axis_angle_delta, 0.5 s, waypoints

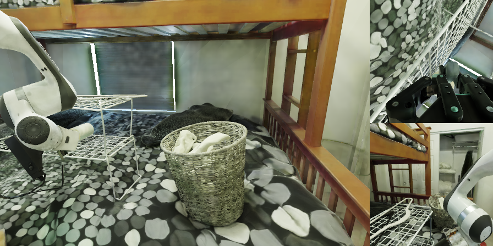R 305 461 202, 20 88 -44, -32 48 82, 18. Camera 219 -467 524, 58 76 -30, 79 -61 -1

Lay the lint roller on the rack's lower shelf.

position: -0.1 -0.1 0.1; rotation: 0.97 -0.05 0.23 0.2; gripper: 4.2
